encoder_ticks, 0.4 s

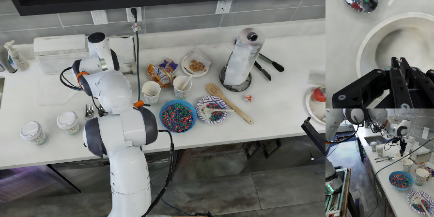R joints 5 41 11 -84 -9 124 65, 693 172 62, -2 -1 -100, 72 69 -2, 9. Camera -56 -68 1268, 46 -1 -89, 0 -100 1
2109,2516,2173,1091,1941,3461,2787,9

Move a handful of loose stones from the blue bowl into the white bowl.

2113,2566,2171,1118,1927,3500,2775,0
